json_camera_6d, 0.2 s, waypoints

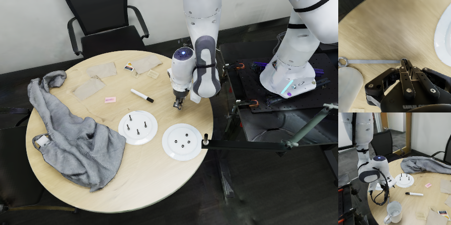R 54 -34 1081, 1 53 85, -36 79 -49, 11. Camera 925, 0 -53 -85
{"arm": {"position": [0.054, -0.034, 1.081], "rotation": [0.931, 0.304, -0.200, -0.364, 0.792, -0.490], "gripper": 0.011}}

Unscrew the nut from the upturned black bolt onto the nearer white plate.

{"arm": {"position": [0.053, -0.034, 1.083], "rotation": [0.932, 0.305, -0.197, -0.363, 0.792, -0.490], "gripper": 0.000}}
